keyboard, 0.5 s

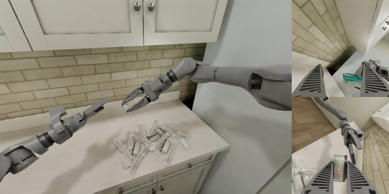R -94 330 474, -83 52 -19, -54 -68 50, 39. L -214 331 493, 65 -12 75, 46 -72 -52, 119. Base. Camera 651, 0 51 86, 100 1 0

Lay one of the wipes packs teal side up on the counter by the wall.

R> a37 r73 w24 k10 e5 j16 x5 L> d29 r51 w8 i7 e10 l15
